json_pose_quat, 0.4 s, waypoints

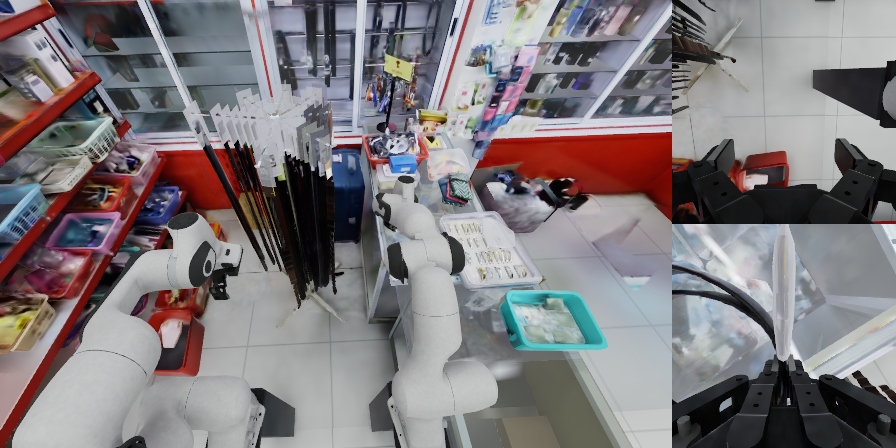R 740 -365 47, -1 0 -100, -82 58 0, 5. L 329 305 314, -3 -1 -100, -100 1 3, 85. Camera -82 -41 1125, 62 -2 -78, -5 -100 -1
{"right": {"position": [0.740, -0.365, 0.047], "rotation": [0.003, 0.459, -0.889, -0.001], "gripper": 0.005}, "left": {"position": [0.329, 0.305, 0.314], "rotation": [0.014, 0.704, -0.710, -0.004], "gripper": 0.085}}

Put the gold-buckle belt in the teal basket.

{"right": {"position": [0.712, -0.388, 0.159], "rotation": [0.039, 0.482, -0.873, -0.063], "gripper": 0.000}}
